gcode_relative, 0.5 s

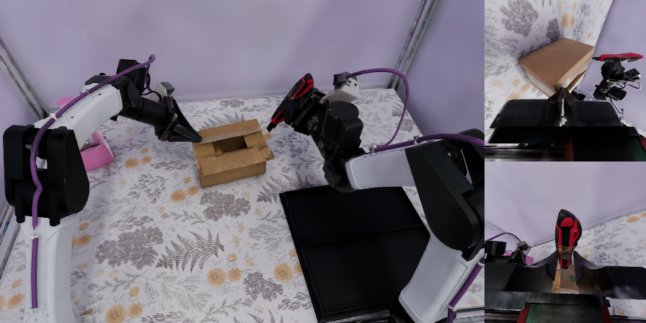R 489 -171 193, 98 18 0, 15 -82 -56, 35. L 470 68 129, 13 -78 -61, 12 -59 80, 0. Camera -105 -3 718, 63 -5 -77, -9 -100 -1

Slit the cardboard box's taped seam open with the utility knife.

T1 G91 G1 X-1.4 Y-6.5 Z8.9 A-3.5 B-0.9 C-0.2 S0.0
T2 G91 G1 X0.4 Y0.0 Z10.4 A0.1 B-0.5 C0.2 S0.0
